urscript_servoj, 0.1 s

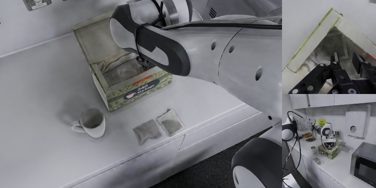R joints -4 17 6 -99 -1 116 -44, 637 11 119, 0 0 -100, -71 71 0, 32. Camera 178 233 785, 46 -20 -86, -40 -92 0
servoj([-0.0757, 0.2962, 0.0991, -1.7320, -0.0100, 2.0222, -0.7630])
rq_move(163)

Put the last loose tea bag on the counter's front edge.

servoj([-0.0748, 0.2975, 0.0975, -1.7886, -0.0117, 2.0836, -0.7595])
rq_move(161)
